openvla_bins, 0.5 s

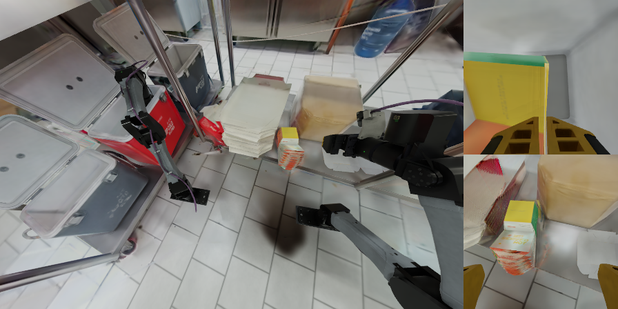R 379 -52 442, 7 -36 93, 100 -3 -9, 92. L -472 -249 753, -31 32 90, 28 -87 40, 2. Camera 716, -10 -47 -88

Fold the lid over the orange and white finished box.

128 128 128 128 128 128 253 131 131 140 127 138 124 2
